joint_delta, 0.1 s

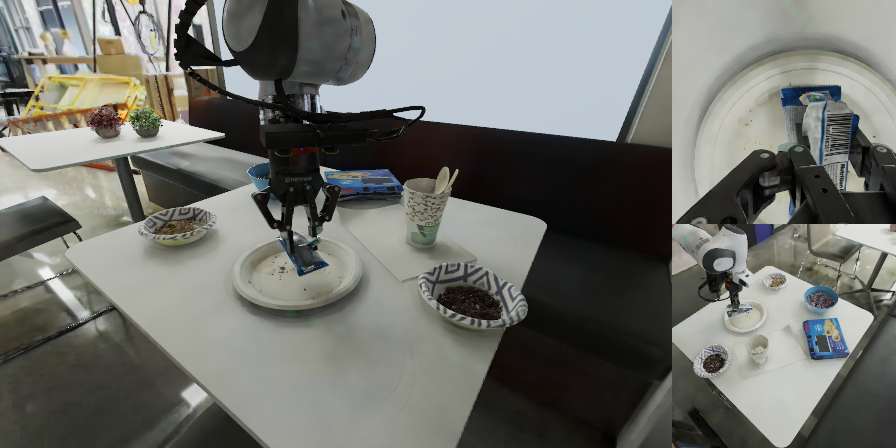R joints 19 44 -9 -100 24 132 24, 587 151 83, -21 15 -96, 50 86 3, 33. Camera 268 471 345, 55 -70 -45, -79 -62 0

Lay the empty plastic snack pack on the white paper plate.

R507508491520481474511468
